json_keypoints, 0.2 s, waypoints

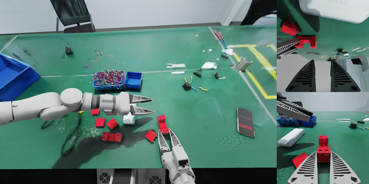R 436 -214 35, 85 15 -50, 17 -99 0, 41. L 540 -136 128, 16 -90 -41, 99 17 0, 54. Camera 305 -114 630, 53 6 -85, 5 -100 -5
{"right": {"points": [333.5, -231.9, 94.8, 431.0, -184.3, 35.2, 441.2, -244.4, 35.0]}, "left": {"points": [521.1, -28.2, 177.0, 576.0, -129.7, 127.8, 503.4, -142.2, 127.7]}}

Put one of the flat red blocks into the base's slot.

{"right": {"points": [333.4, -232.0, 91.6, 431.6, -189.5, 31.7, 440.1, -239.3, 31.6]}, "left": {"points": [521.3, -28.3, 177.1, 576.9, -129.7, 127.9, 502.8, -142.5, 127.9]}}
